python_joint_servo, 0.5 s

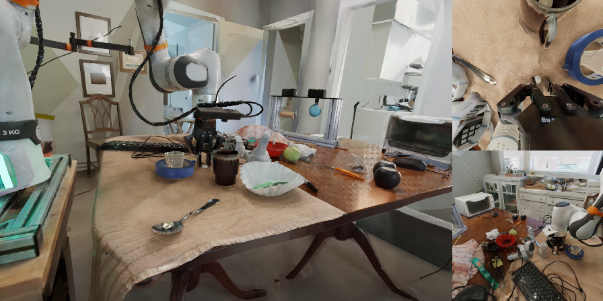R joints 0 20 2 -139 -16 157 -74, 477 16 19, -2 -8 -100, -100 -1 2, 28. Camera 197 -658 236, 46 86 -23, 89 -46 6
arm.servo_j([0.000, 0.343, 0.030, -2.431, -0.273, 2.738, -1.293])
arm.gripper.move(0.028)

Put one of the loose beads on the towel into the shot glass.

arm.servo_j([0.031, 0.372, -0.009, -2.426, -0.330, 2.774, -1.238])
arm.gripper.move(0.029)
